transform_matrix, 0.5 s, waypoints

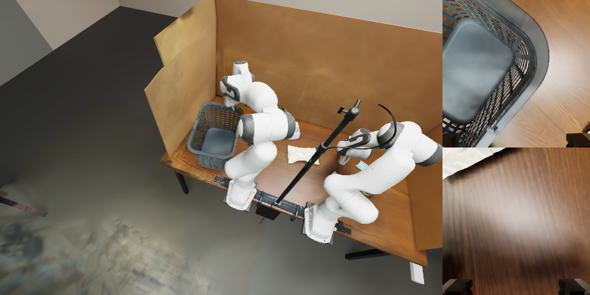R 454 -326 85, -2 1 -100, 99 -17 -2, 62. L 370 420 379, -13 -13 -98, 70 -71 0, 77. Camera -515 193 1300, 50 20 -84, 37 -93 0
right matrix: 0.169 0.985 -0.021 0.454 0.986 -0.168 0.013 -0.326 0.010 -0.023 -1.000 0.085; gripper: 0.062
left matrix: 0.698 0.704 -0.133 0.370 0.692 -0.711 -0.128 0.420 -0.184 -0.002 -0.983 0.379; gripper: 0.077

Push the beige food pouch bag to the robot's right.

right matrix: 0.096 0.995 0.001 0.437 0.995 -0.096 -0.003 -0.250 -0.003 0.002 -1.000 0.093
left matrix: 0.698 0.704 -0.132 0.370 0.692 -0.711 -0.128 0.420 -0.184 -0.003 -0.983 0.379; gripper: 0.078
